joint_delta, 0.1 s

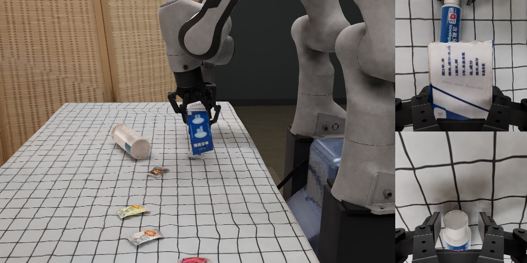R joints 17 10 -9 -153 67 151 -8, 382 -167 28, 2 42 -91, -100 6 0, 42. L joints 12 8 -42 -139 -15 140 26, 387 -19 115, -20 -19 -96, -98 -2 20, 50. Camera 374 1181 438, 1 -96 -29, -100 -1 0

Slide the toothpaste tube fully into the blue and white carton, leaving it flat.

R503512503508503505499501 L500500500500500500500460
